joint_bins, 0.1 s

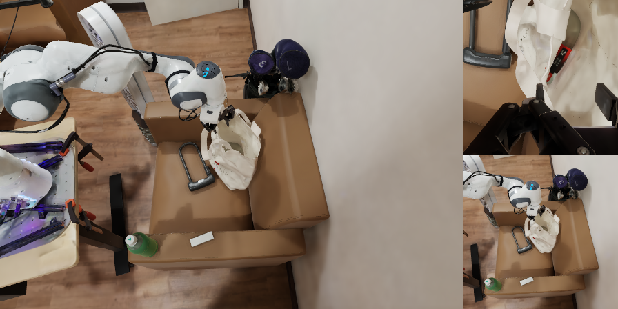R joints 6 52 -7 -73 9 130 71, 767 21 143, 9 3 -100, 96 27 9, 57. Camera 646 -557 1054, 13 44 -89, 96 -28 0

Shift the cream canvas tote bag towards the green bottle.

128 128 128 128 128 128 128 167
